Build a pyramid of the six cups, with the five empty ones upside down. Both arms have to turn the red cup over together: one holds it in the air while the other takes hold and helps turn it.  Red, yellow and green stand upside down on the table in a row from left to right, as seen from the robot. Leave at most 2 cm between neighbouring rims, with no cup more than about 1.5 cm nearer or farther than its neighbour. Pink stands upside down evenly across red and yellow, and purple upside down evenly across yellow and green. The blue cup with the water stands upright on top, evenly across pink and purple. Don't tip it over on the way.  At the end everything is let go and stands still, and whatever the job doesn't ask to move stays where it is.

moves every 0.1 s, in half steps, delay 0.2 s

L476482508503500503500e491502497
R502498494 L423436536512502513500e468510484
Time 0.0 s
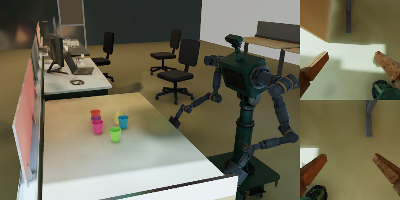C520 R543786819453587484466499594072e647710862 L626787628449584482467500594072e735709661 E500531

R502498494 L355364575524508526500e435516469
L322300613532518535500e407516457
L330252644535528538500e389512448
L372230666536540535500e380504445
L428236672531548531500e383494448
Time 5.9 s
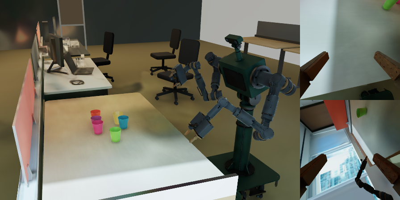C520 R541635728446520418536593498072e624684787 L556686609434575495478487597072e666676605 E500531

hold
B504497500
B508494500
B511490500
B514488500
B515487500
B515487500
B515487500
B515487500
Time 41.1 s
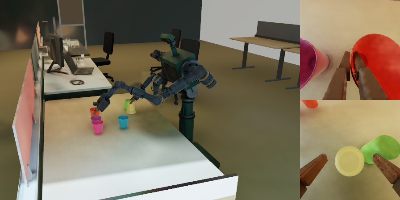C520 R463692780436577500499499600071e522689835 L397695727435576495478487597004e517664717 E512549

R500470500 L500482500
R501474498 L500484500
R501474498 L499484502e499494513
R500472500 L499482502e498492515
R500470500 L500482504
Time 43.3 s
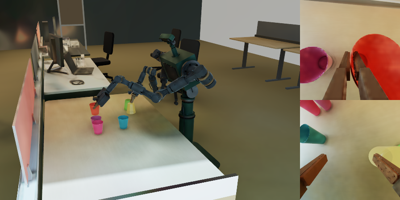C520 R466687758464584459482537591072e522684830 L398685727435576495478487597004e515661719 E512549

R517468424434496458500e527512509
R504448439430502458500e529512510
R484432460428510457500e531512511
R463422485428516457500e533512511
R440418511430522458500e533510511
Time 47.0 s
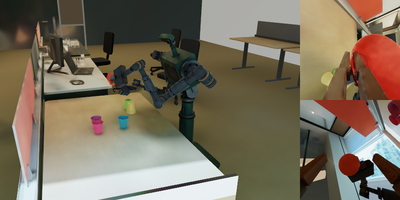C520 R428656770445468423549562439072e544691836 L430642747434553553485422560004e519669713 E512549

R502490492498498503500 L498508508
R505480487497496505500 L498516515
R506478485499496506500 L500520519
R503478483e488510512 L499522521
R502480480e490510513 L499522521
R502488485 L501516514
R501494491 L500510507e505504519
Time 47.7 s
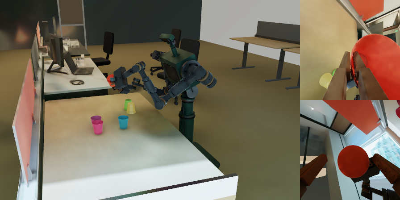C520 R429650767448464423548563438072e542692837 L429646751433553552485422560004e521672715 E512549

R501496494 L500506504e505502519
R501498498500500500484e495512516 L500502504
R500498500500500500484e492516521
R500502500500500500491
L500498500
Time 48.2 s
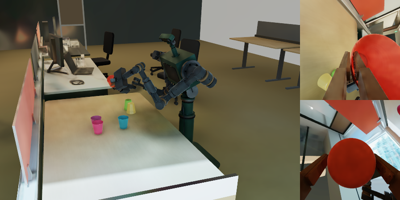C520 R429649765448465422548563439060e540692838 L429648752433553552485421560004e523674718 E512549

R499498502517500503500 L500504504517500503497
R500496504534500506500 L499510506534500506497
R499492506537502508506e477500496 L499516506538500506497
R500490504537502508500e469502500 L499516506538500506497
R501490503537500508500 L500514507538500506497
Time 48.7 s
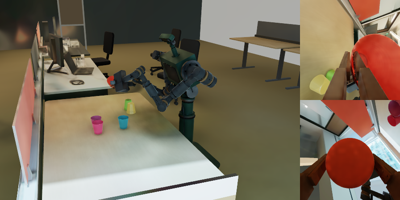C520 R429649766448479417546575453060e537692837 L429650754432540562488411544004e528679721 E512549

R501488503535500507500 L499514509539500505497
R499488502535500507500 L498514511539500505497
R500486500537500508500e443498498 L498514511538500506497
R500486500537500508500e436498502 L500512512538500506497
R500488500536500510500 L500512512539500505497
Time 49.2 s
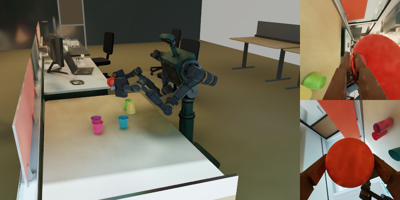C520 R429647767448504414541589479060e528691835 L428652756431514571494401513004e537687728 E512549

R500488500536500510500 L497510512539500505497
R501488498537500508500 L497508512539500505497
R501490498520500505500 L500506507522500502527
R499492497 L501504503505500499527
R499490506e480504509 L501494491500500500520
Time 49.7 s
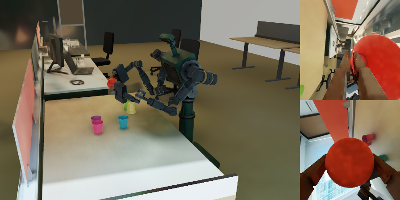C520 R429645768447528420535593510060e513687833 L428654758431486571500402480007e545691734 E512549

R500482516e474502508 L501486482500502500508
R498480520 L502484478
R498480520 L502484478e491494495
R498480520 L501486479e492494498
R498480520 L501484479
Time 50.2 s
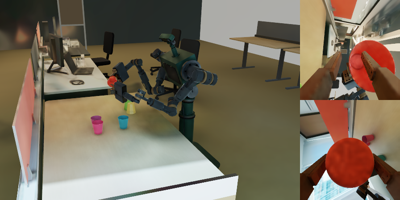C520 R429642771447530420535593512060e508686833 L429652755431485571499402479030e544691733 E512549

R498480520 L502484478
R498480520 L502486478
R498486511 L500492488
R499494502 L499496497
hold
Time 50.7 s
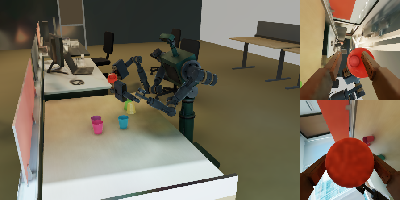C520 R428638776447530420535593511060e504685833 L429648751431485571499402479030e542690731 E512549

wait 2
L496506507493500500500e498500496
L484528527470504503500e486496477
L470556547443510506500e468488453
L458584547417512506500e452478432
L452608522396512510500e444466418
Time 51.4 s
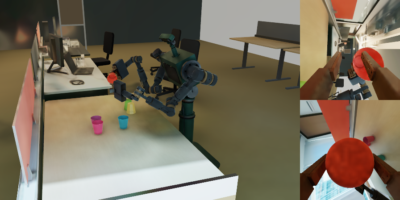C520 R428638776447529420535593511060e504685833 L426652754433495574501400494030e539688727 E512549

L446622477383514512500e440454409
L441622423376512512500e440444406
L440600374376510512500e447436410
L444570341382508511500e454434417
L451534333399504510500e465440430
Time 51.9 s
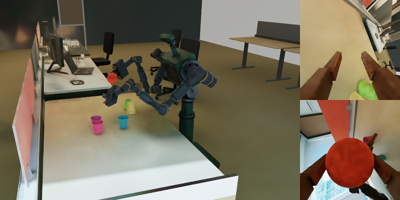C520 R428638776447529420535593511060e504685833 L413683749438560551513444582030e525678706 E512549

L465508360424502506500e475452448
L481498412454500503500e485468470
L493496465483500501500e493486489
L499498495
hold
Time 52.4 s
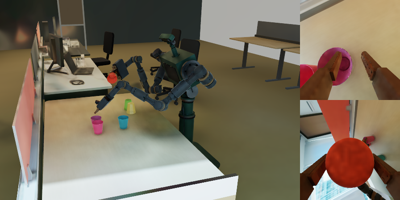C520 R428638776447529420535593511060e504685833 L403690716434575503517511598030e518666692 E512549

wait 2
R504508493505498503500e500500500
R518532478520492510500e505504503
R538564460541486517500e512508507
R557592448559480526500e520512510
R572612445571472533500e528516512
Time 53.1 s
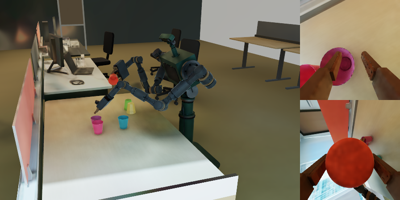C520 R431642773449534421529593522060e505685834 L403690716434575502517512598030e518666691 E512549

R584626450578466537500e532518512
R589630460580462541500e537520515
R593626474580460541500e538518514
R592616487576460536500e537516513
R584598496568462534500e536512510
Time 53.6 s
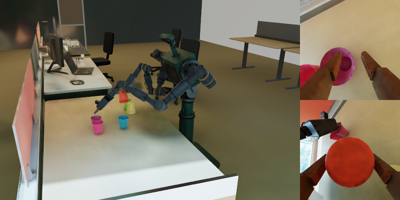C520 R454676760451568446480551583060e513689837 L403690716434575502517512598030e518666691 E512549

R570576500557466529500e533510508
R555556502543474521500e525506505
R533532503525486513500e514504504
R512512503509494505500e506502501
hold
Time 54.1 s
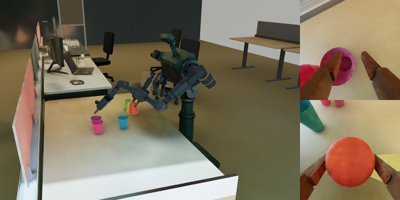C520 R470694760445576466451504587060e520692839 L403690716434575502517512598030e518666691 E512549

hold
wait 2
R500506500 L501512498
R501512498 L501524498
R501514498 L503530499499498497500
R500512500502500501500 L503526499e507518523
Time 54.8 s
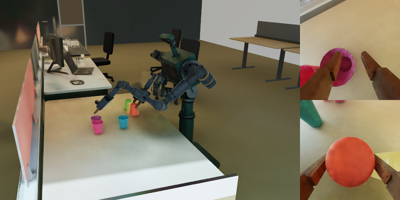C520 R470696760445577467449501586060e521693840 L403691716434575503517512598030e518667692 E512549

R500512500 L502524501e508522526
R500510500 L501528505
R499510502 L502526501
R499508502 L502518501
R500506500 L500512500500500500484
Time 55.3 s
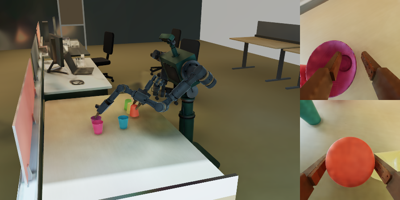C520 R470698760445577467449500586060e521694841 L403698715435576501516512598030e520671695 E512549

R500506500 L500510500500500500484e506510517
R500504500500500500514 L502506501500500500477e505510519
R500502500500500500512 L501502505500500500483
R500500500500500500507 L500500500500500500492
hold
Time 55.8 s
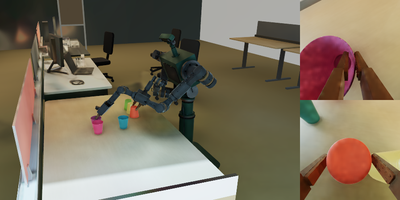C520 R470700760445577467449500586068e521694842 L403700715435576501516513598006e521672697 E512549

R500488500 L500492500
R500476500 L500486500e498500515
R501470498 L500484500e499500518
R501470498 L501482503
R501470498 L499482502
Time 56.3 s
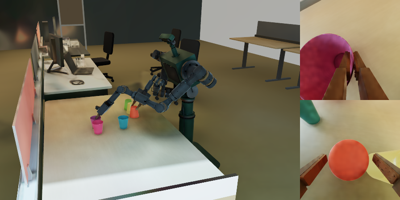C520 R470698760444577468449499586071e521693841 L404699715435576501516513598004e521672698 E512549

R500470500 L497482501
R500480500 L498488499
R501492498 L500494500
Le502504513
Le502504513
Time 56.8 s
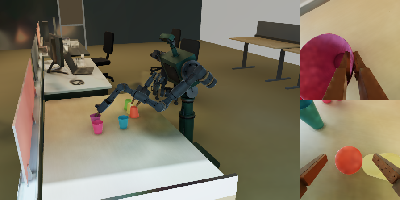C520 R470692760444577468449499586071e520691837 L403696715435576501516513598004e520671699 E512549

hold
hold
hold
hold
R495494497495504497500e499498497
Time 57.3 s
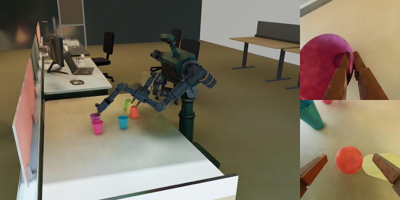C520 R471691760444577468449499586071e520690837 L403695715435576501516513598004e520671701 E512549

R480478490478512489500e493496496
R463456485458520480500e488494493
R445432483443528471500e483492490
R429408486428534464500e479488488
R417388495417538460500e479488488
R409378511412540457500e480488486
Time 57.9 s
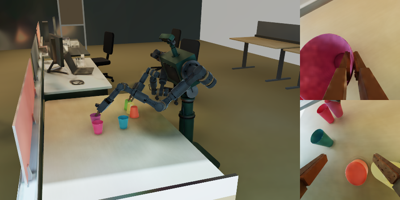C520 R461680757450572451469538587071e517689836 L403695715435576501516513598004e520671701 E512549

R405372530412538457500e481486484
R407374547414536456500e481486484
R415386556421532460500e485486486
R429404560432524469500e489488487
R448430553449518476500e493490489
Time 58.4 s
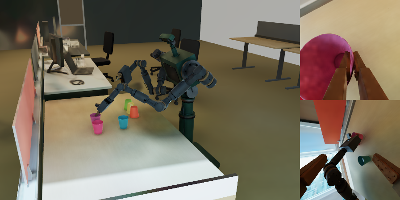C520 R437647763450538422521593532071e513686832 L403695715435576501516513598004e520671701 E512549

R468460534470510484500e494494494
R488486512489502496500e497498498
R498496503
hold
hold
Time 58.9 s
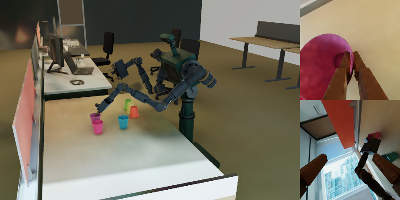C520 R427634772445519419536593498071e511684830 L403695715435576501516513598004e520671701 E512549

hold
L501486517511498502497e500500507
L506446560539490505497e500500528
L515394607574484505497e498498555
L531346635600482504497e501494577
L548306631616482501497e504490591
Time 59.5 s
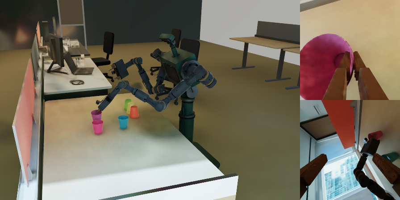C520 R427634772445519419536593498071e511684830 L405687724433573513511492599004e521671706 E512549

L566292604620488497497e507486597
L578300568615494494497e511482595
L580330534599498494497e514482585
L570372511575500496497e513484568
L546426502544500496497e509488543
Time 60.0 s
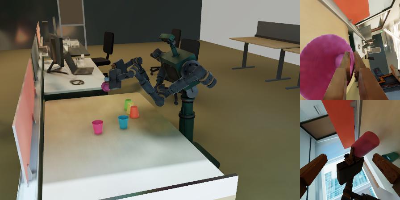C520 R427634772445519419536593498071e511684830 L423633751431526567499406535004e522668728 E512549

L517474499517500499497e504496516
L503496499
hold
hold
hold
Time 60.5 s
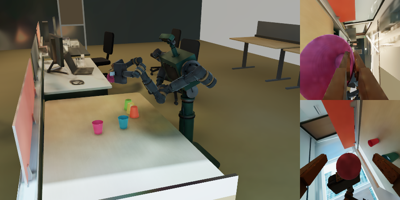C520 R427634772445519419536593498071e511684831 L429624751431513571498401516004e524666736 E512549

R505494491502496504500 L499500509
R512488484506492510500 L499502518
R508492491503494507500 L499500513
R503498488e488506512 L499500513e501514487
R502500480e491506511 L499500518e502516485
R501502479 L498506520
R500500488 L499502513
